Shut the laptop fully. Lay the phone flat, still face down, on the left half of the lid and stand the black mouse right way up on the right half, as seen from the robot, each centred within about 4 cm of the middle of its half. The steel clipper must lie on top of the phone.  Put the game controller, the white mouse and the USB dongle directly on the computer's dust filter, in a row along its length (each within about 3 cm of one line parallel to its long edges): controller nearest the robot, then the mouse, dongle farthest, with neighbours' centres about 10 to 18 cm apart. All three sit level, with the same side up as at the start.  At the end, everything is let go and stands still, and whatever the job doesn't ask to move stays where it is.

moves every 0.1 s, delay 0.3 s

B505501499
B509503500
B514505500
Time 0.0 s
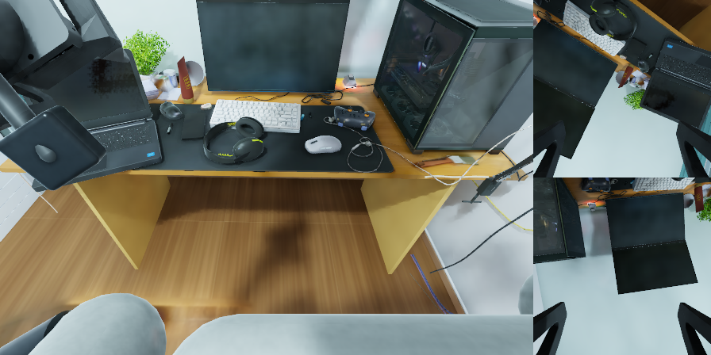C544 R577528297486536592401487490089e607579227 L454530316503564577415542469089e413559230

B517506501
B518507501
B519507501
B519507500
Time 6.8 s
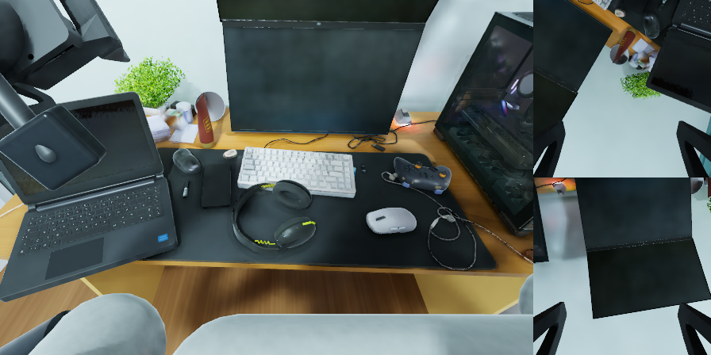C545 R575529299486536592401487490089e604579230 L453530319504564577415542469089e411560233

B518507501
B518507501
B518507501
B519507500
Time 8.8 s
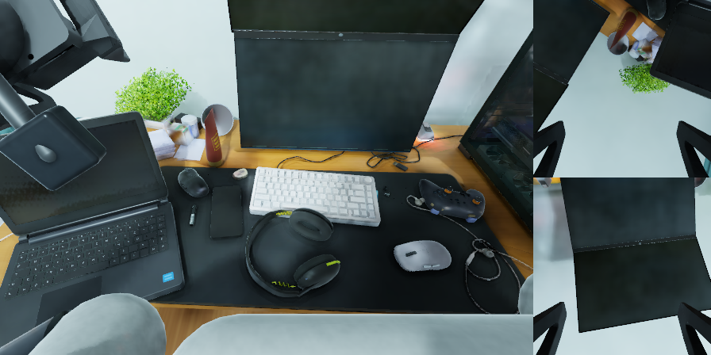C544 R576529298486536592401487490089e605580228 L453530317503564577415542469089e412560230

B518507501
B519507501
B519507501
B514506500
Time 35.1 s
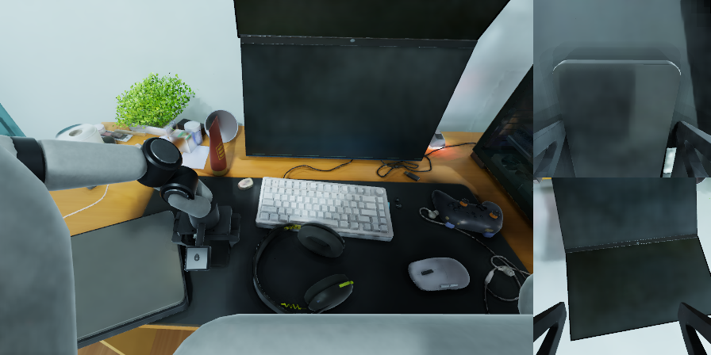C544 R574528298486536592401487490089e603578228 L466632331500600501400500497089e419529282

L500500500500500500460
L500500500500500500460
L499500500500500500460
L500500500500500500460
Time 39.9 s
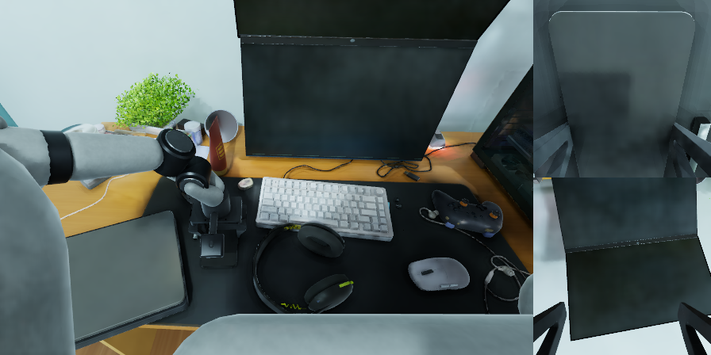C544 R574528298486536592401487490089e603578228 L471631337500600500400500496073e423531286

L500497500
hold
hold
L500498501
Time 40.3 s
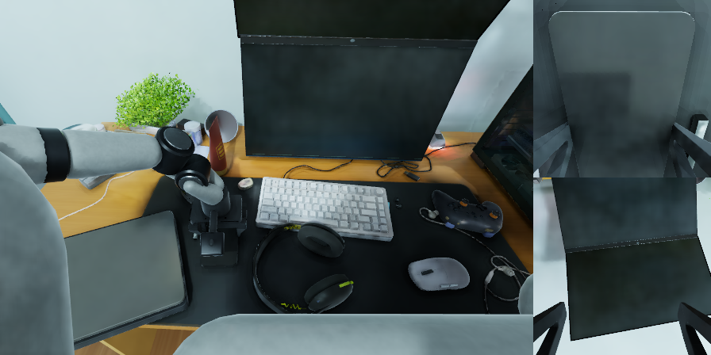C544 R574528298486536592401487490089e603578228 L471630337500600500400500495073e422531286

L500498501
hold
hold
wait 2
L499488499
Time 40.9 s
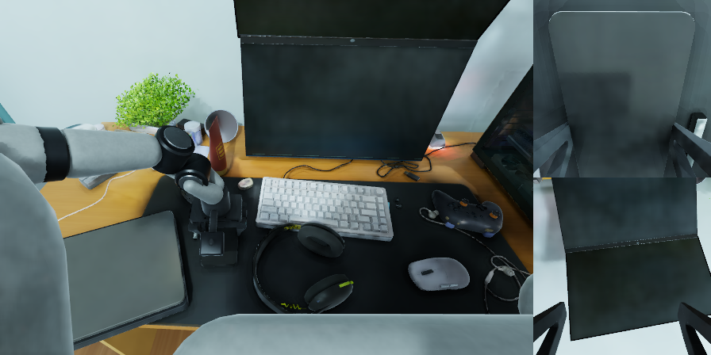C544 R574528298486536592401487490089e603578228 L471630337500600500400500496073e422530286

L498476497
L495468498
L491468498
L480479493500497500490
L470488489500495500490
L473497490500496500490
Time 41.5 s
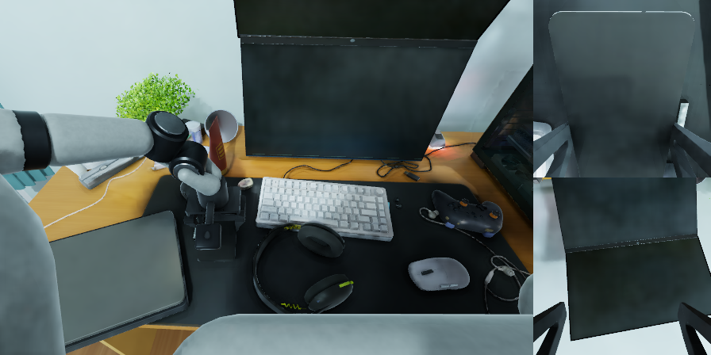C544 R574528298486536592401487490089e603578228 L471621336500600500400500496073e421525283

L475499489500497500490
L473500488501497500490
L472499490501496500490
L469501489500496500490
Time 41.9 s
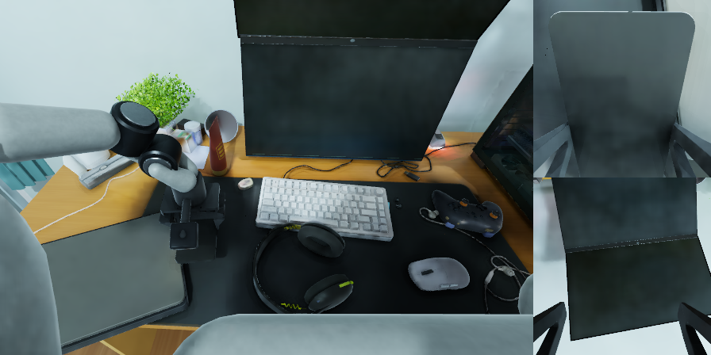C544 R574528298486536592401487490089e603578228 L461616332500600500400499491073e417519275

L469500488500496499490
L472500489501497500490
L470501488500496500490
L470500487500496499490
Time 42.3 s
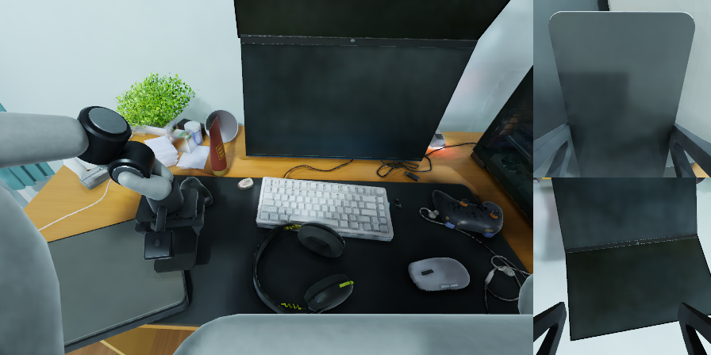C544 R574528298486536592401487490089e603578228 L450616327500600500401500487073e415516269

L472500489500496500490
L469502487500496500490
L467502486500496500490
L468502488500496501490
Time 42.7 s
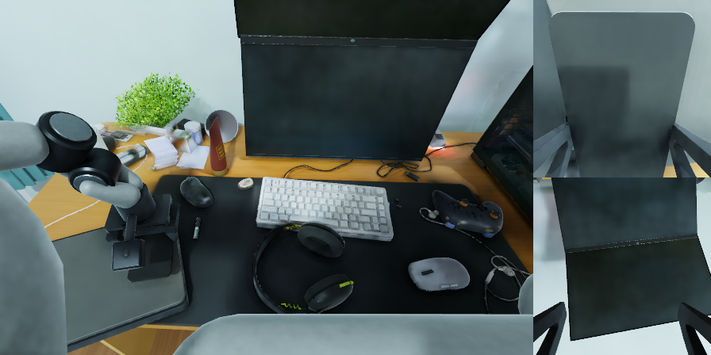C544 R574528298486536592401487490089e603578228 L439615322500600500402500482073e413514262

L468502487500496500490
L468502486500496499490
L468502487500495500490
L467502486500495501490
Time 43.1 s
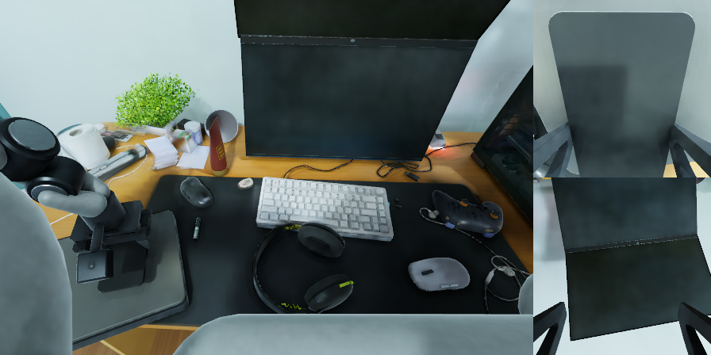C544 R574528298486536592401487490089e603578228 L428615318500600501402500479073e412511256

L467502485500496500490
L469503486499496500490
L467503485499495500490
L468502485500496500490
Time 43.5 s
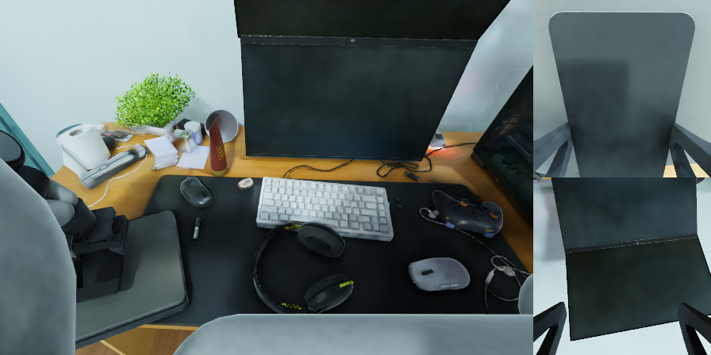C544 R574528298486536592401487490089e603578228 L418615313500600502403500474073e412510252

L469501486500496500490
L471501487499496500490
L476502489499497500490
L476501491500497501490
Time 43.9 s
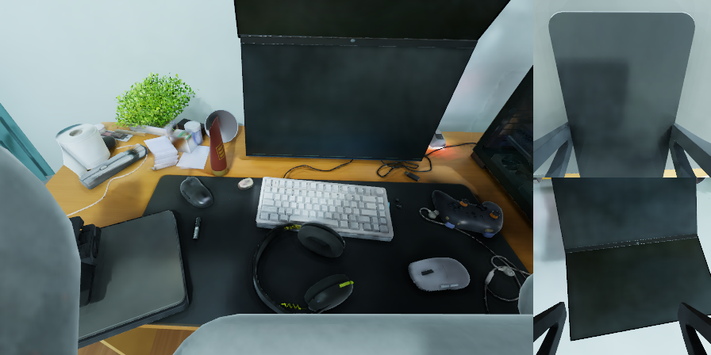C544 R574528298486536592401487490089e603578228 L406615308500600502405500469073e411509249

L480500493
L485500495501498500490
L489503497
L490505497
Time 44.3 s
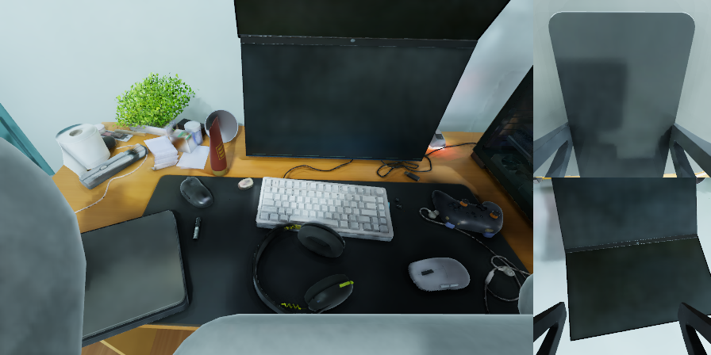C544 R574528298486536592401487490089e603578228 L397616304500600501406500466073e411509248

L490506498500498500490
L491506499
L492506500
L493506500
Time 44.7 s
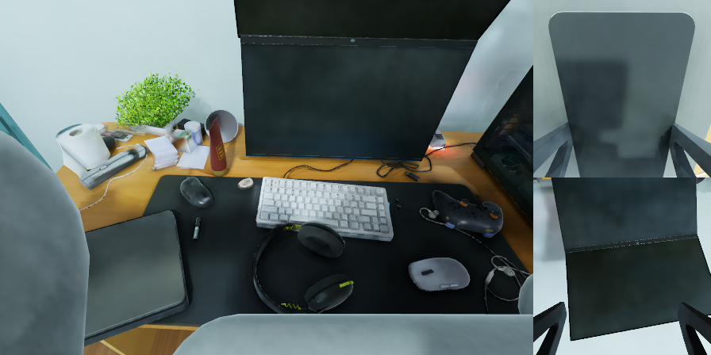C544 R574528298486536592401487490089e603578228 L394617302500600500407500464073e411509247

L494505501
L495503501
L497501502
L497500502
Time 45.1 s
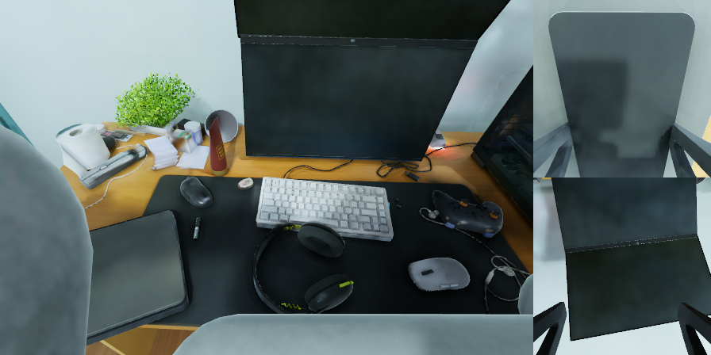C544 R574528298486536592401487490089e603578228 L392618301500600500407500463073e411510248

L497500502
L497500502
L498501501
L499501501
hold
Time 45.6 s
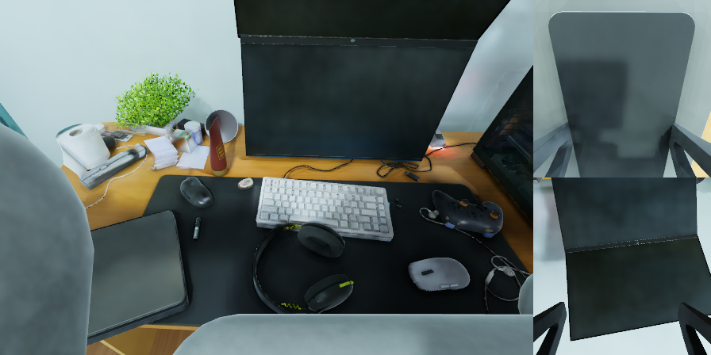C544 R574528298486536592401487490089e603578228 L391619301500600500407500463073e411511249

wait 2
L500504500
L499508500
L500512499
L501512499
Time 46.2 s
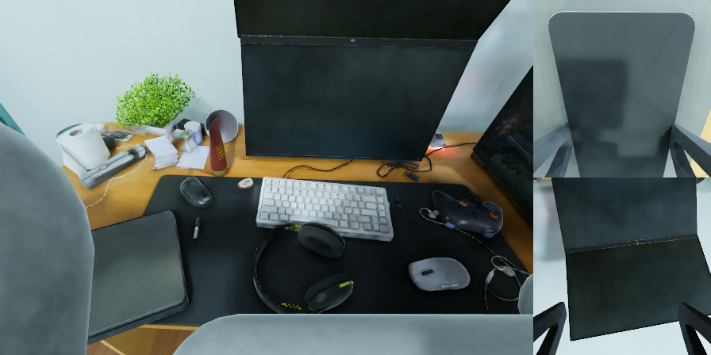C544 R574528298486536592401487490089e603578228 L391619301500600501407500463073e411511249

L501508499500500500517
L501504498499500500517
L500502498499500500516
L501502497
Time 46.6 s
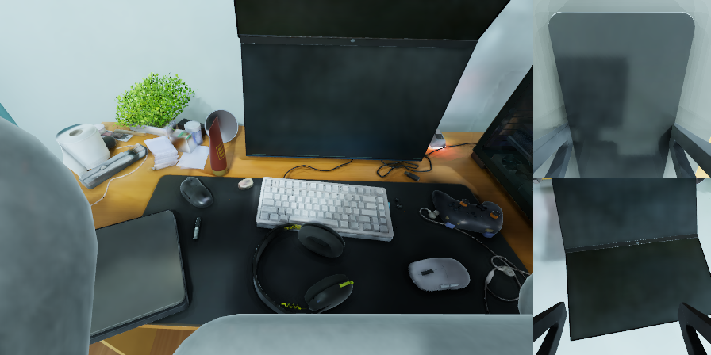C544 R574528298486536592401487490089e603578228 L391623302500600501407500463073e410512250

L501501497
L501501498
L501501498
L506490503499501501500
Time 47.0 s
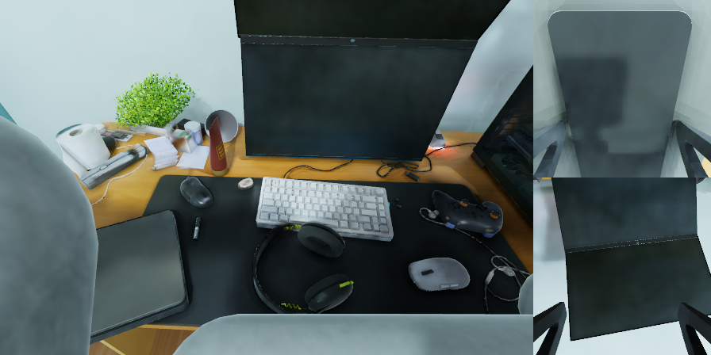C544 R574528298486536592401487490089e603578228 L390623302500600501407500463088e410512251

L510479509500503501500
L521470524501506502500
L525468532501508503500
L520479524501506501460
L510491511501503500460
L500499498499500500460
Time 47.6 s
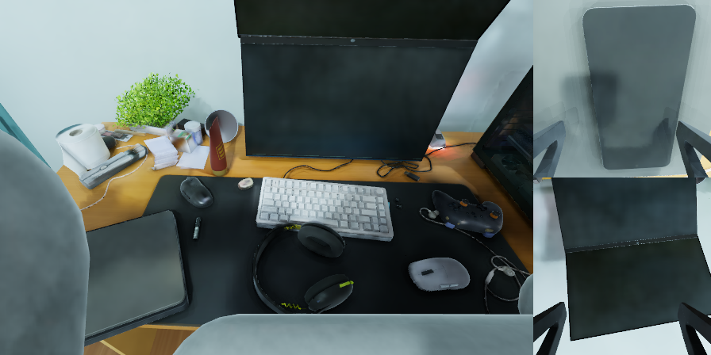C544 R574528298486536592401487490089e603578228 L395616306497600499405497468088e411510250

L500501497499500500474
L499501498500500500490
hold
hold
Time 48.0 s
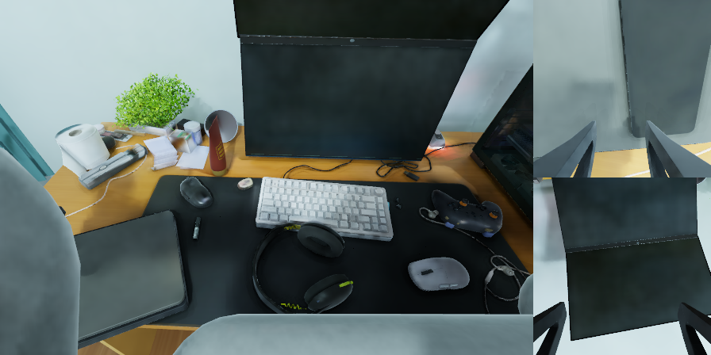C544 R574528298486536592401487490089e603578228 L399611311497600501404498472034e411509251

hold
hold
hold
hold
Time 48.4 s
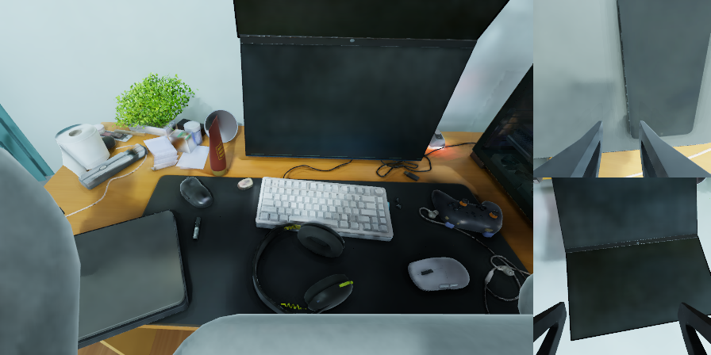C544 R574528298486536592401487490089e603578229 L399611311497600501404497472028e411510251

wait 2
L508502507500501500500e500502504
L526506524503504500500e501505514
L553511544506508499500e503509526
L578512558507511497500e506512538
L592508561507511498500e510512544
L596504554507511499500e515510545
L591502538505510499500e518507540
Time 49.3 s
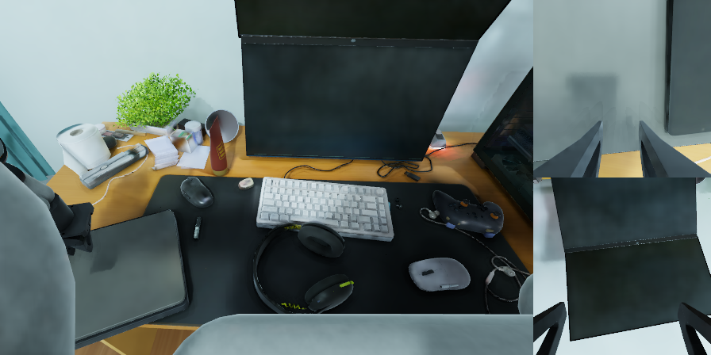C544 R574528298486536592401487490089e603578228 L411615320497600505403499477028e412512257

L572500525503508500500e517504532
L545498514502505501500e512502520
L519498506e505501509
L503499502
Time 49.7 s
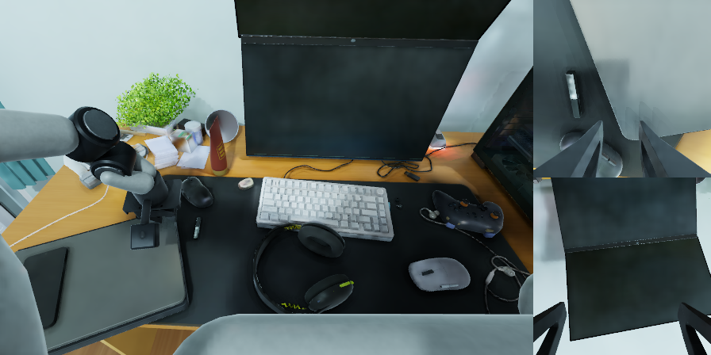C544 R574528298486536592401487490089e603578228 L446618339501599514400502490028e417516272

hold
hold
hold
hold
